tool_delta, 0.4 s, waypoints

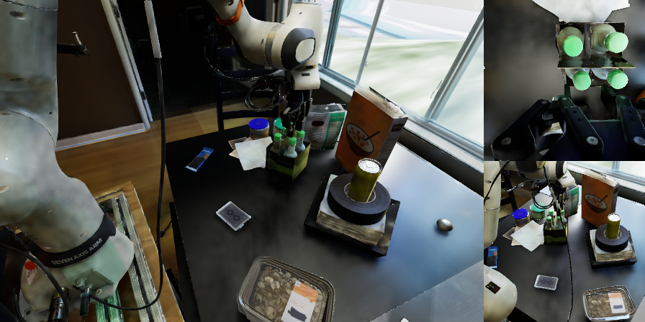R 160 429 646, 2 100 -2, 69 0 73, 42. Camera 627, -1 65 76, 100 2 0

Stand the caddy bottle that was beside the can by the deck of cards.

R502500548501503499500
